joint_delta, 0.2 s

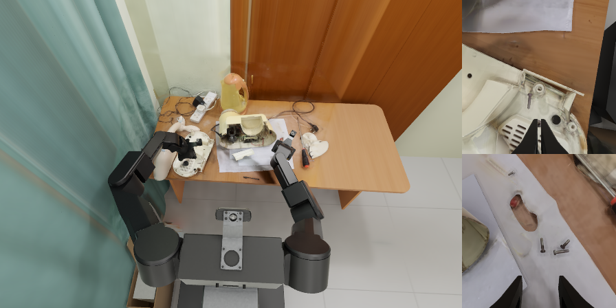R joints -41 15 34 -68 -36 -52 53, 621 -242 82, 60 -18 -78, -46 -88 -15, 29. L joints 64 -35 -70 52 51 -63 -41, 540 212 102, 9 -46 -88, -98 -18 -1, 2. Camera -139 -5 1194, 54 3 -84, 4 -100 0

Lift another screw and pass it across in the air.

R444463507617520444511502 L500500500500500500500498
